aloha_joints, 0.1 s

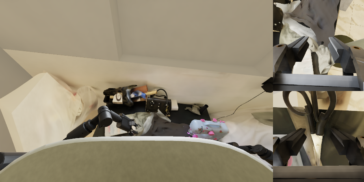R joints -79 29 14 -46 128 20 50, 269 -718 15, 14 -1 -99, -98 13 -14, 53. L joints -98 -95 146 -98 -20 80 31, 379 4 239, 0 -53 -85, -100 -1 0, 44. Torso joints 464. Base. Camera 118 1 982, 66 0 -75, 0 -100 0
[-1.713, -1.667, 2.556, -1.719, -0.357, 1.397, 0.535, 0.57, -1.374, 0.512, 0.253, -0.803, 2.238, 0.347, 0.872, 0.68, 0.464, 0.000, 0.000, 0.000]

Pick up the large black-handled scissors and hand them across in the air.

[-1.713, -1.667, 2.556, -1.719, -0.357, 1.397, 0.535, 0.57, -1.374, 0.512, 0.253, -0.803, 2.238, 0.347, 0.872, 0.67, 0.464, 0.000, 0.000, -0.001]
